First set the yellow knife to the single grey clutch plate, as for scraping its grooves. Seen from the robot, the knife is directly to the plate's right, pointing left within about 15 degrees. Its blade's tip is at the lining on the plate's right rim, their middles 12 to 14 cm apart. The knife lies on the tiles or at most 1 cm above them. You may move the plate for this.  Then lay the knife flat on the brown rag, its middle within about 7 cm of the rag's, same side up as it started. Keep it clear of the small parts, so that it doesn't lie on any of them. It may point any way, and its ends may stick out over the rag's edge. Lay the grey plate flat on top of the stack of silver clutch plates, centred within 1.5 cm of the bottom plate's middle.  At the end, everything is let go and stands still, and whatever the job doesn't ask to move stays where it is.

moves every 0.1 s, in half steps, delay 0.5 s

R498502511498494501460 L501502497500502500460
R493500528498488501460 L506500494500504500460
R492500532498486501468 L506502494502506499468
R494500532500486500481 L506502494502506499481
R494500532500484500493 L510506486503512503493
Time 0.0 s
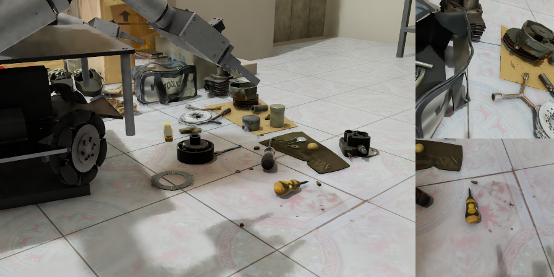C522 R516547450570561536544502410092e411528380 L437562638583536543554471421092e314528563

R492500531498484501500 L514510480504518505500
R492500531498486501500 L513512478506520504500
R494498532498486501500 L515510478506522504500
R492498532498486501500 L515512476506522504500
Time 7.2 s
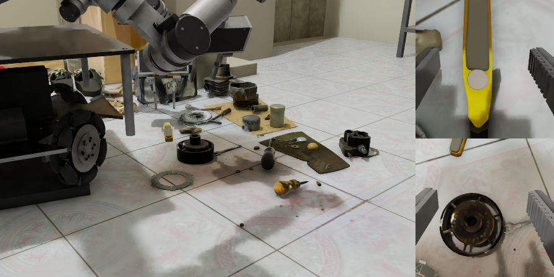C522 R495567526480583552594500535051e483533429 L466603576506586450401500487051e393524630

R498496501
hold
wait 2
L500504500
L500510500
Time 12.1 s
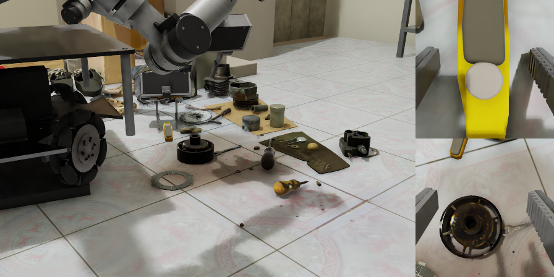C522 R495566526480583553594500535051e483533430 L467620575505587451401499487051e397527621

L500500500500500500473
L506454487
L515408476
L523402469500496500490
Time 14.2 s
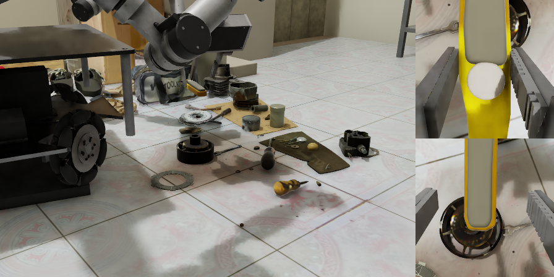C522 R495566526480583553594500535051e483533430 L488576544517587454407500464028e411523607

R495512510
R495512510
R495512510
R495510510
R496508508
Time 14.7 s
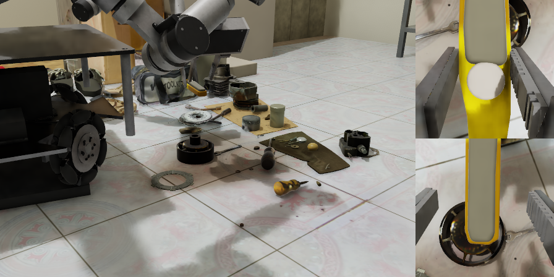C522 R494568529480583553593500536051e482533431 L488576544517587454407500464028e411523607

R496508508
R496508508
R498508505
R499506504
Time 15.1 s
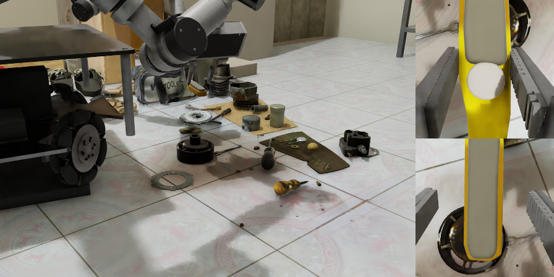C522 R493570531480583553593500536051e481534432 L488576544517587454407500464028e411523607

R498506505
R498506505
R498506505
hold
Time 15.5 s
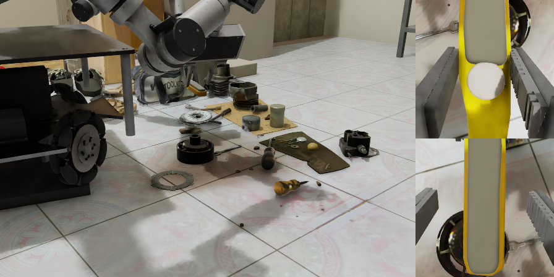C522 R492572533480583553593500536051e480534433 L488576544517587454407500464028e411523607

R499502503
R499504503
R499506504
R499506504
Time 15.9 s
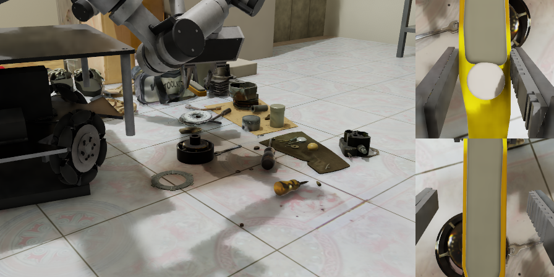C522 R491573534480583553593500536051e480534433 L488576544517587454407500464028e411523607

R498504505
R497504503
R497506503
R499504503500500500460
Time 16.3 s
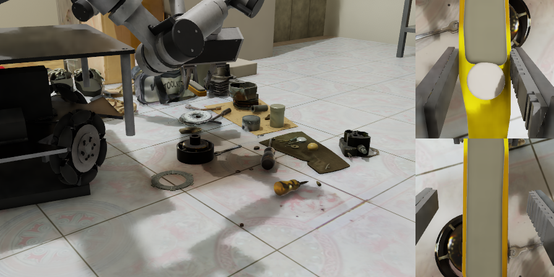C522 R491574534480583553593500536051e479534434 L488576544517587454407500464028e411523607

R500500500500500500460
R502500499500500500460
R500500500500500500473
R500500500500500500475
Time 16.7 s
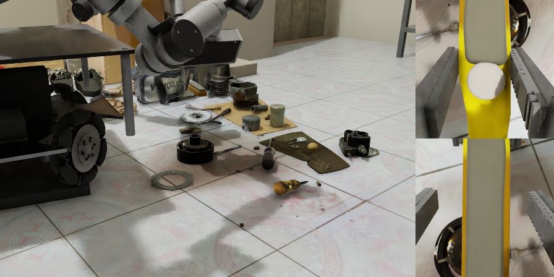C522 R491575535480583553593500536051e479534434 L488576544517587454407500464028e411523607

R500500500500500500475
R500500500500500500475
hold
hold
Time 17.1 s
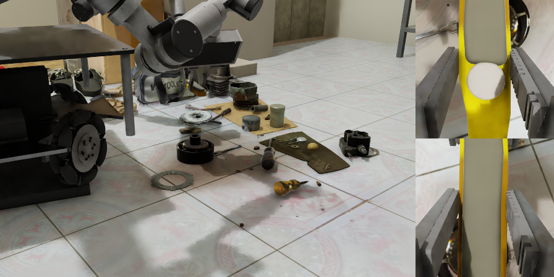C522 R491576535480583553594500535026e479534434 L488576544517587454406500465028e411523607

hold
hold
L500498500500500500523
L500500500500500500523
L501500502500500500518
L501500502500500500505
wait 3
R502500495 L498490505
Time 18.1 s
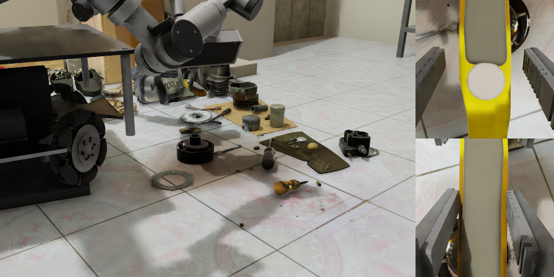C522 R491576535480583553594500535026e479534434 L488576544517587454407499464047e411523607

R503502490 L495478510
R503504490 L494476513
R505504490 L496476514
R504502488 L496476514
R504502488 L495476515e498500501
R503504490 L496480512e500500500
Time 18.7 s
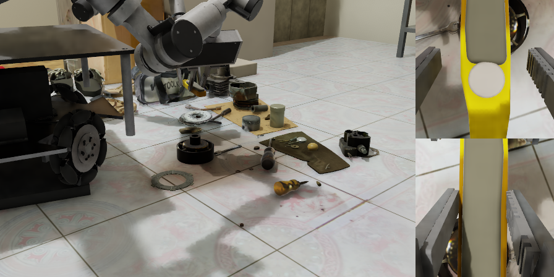C522 R491576535480583553593500536026e478535434 L488575544517587454407500465049e411523608

R501506485 L498492505
R500508477
R501510472
R499512473
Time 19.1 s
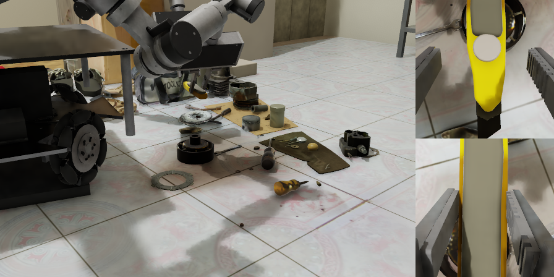C522 R492577533480583552593500536026e478535432 L487569547517587454407500464049e411522610

R499512473
R499510475
R499510475
R499510475
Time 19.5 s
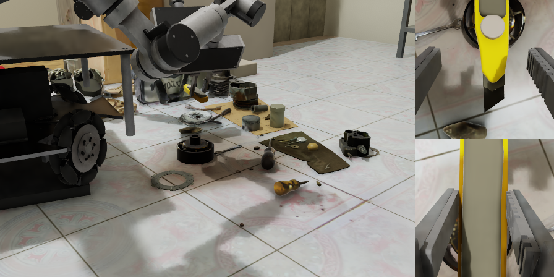C522 R492578529480583552593500536026e478536429 L487568548518587453407500464049e411522610

R499510475
R497512473
R497512473
R497510473
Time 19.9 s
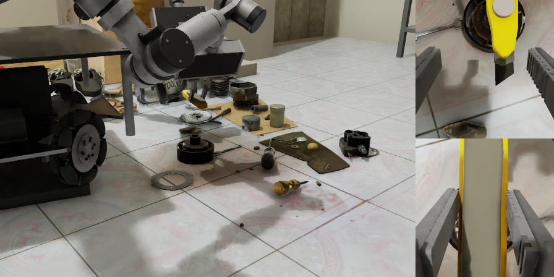C522 R491580523480583552593500536026e476537423 L487568548518587454407500464049e411522610

R497510473
R497512473
R498512475
R498512475
